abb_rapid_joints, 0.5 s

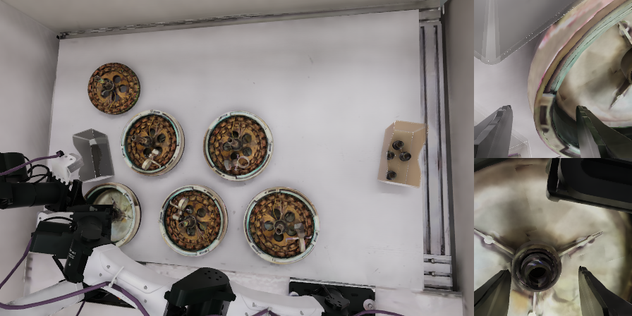R joints 73 154 146 -41 1 -12, 187 307 51, 19 61 -77, 98 -13 14, 45. L joints 22 93 61 -60 9 41, 221 383 57, 3 -18 -98, -34 -93 16, 42. Camera 292 -197 698, 9 19 -98, 2 -98 -19
T_ROB_R: MoveAbsJ [73.4,154.3,146.3,-41.3,0.6,-12.1], vmax, fine, tool0;
T_ROB_R: g_MoveTo 45.5;
T_ROB_L: MoveAbsJ [21.6,92.6,61.2,-60.5,9.4,41.5], vmax, fine, tool0;
T_ROB_L: g_MoveTo 41.8;

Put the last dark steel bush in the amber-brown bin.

T_ROB_R: MoveAbsJ [73.5,155.7,146.4,-40.2,0.7,-12.0], vmax, fine, tool0;
T_ROB_R: g_MoveTo 46.3;
T_ROB_L: MoveAbsJ [21.8,94.9,61.3,-60.2,9.7,41.8], vmax, fine, tool0;
T_ROB_L: g_MoveTo 42.3;
